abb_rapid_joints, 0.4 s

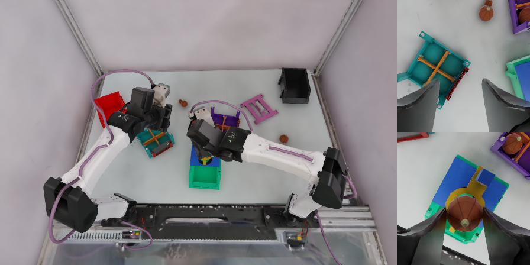R joints 65 90 78 -43 24 30, 215 16 193, 60 29 -75, 44 -90 1, 44. L joints -22 73 63 -36 -1 0, 314 178 208, 66 -26 -70, -37 -93 0, 51. Camera -174 13 968, 50 3 -87, 1 -100 -3
T_ROB_R: MoveAbsJ [64.6,89.9,78.0,-43.4,23.9,30.5], vmax, fine, tool0;
T_ROB_R: g_MoveTo 44.2;
T_ROB_L: MoveAbsJ [-21.9,72.7,63.3,-36.0,-0.5,0.4], vmax, fine, tool0;
T_ROB_L: g_MoveTo 51.2;

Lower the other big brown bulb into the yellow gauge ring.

T_ROB_R: MoveAbsJ [64.4,90.0,74.4,-39.9,23.7,30.3], vmax, fine, tool0;
T_ROB_R: g_MoveTo 0.0;
T_ROB_L: g_MoveTo 50.8;
